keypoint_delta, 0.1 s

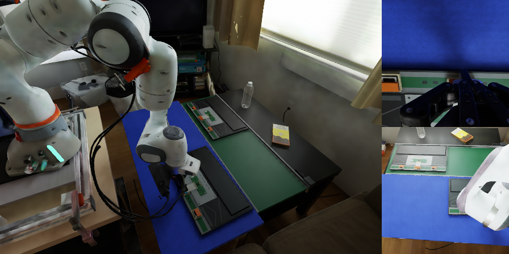R -49 796 492, 2 100 0, -44 1 90, 0. Camera 856, 0 66 75, 100 0 0

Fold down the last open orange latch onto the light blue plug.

R516500507497500496493500504
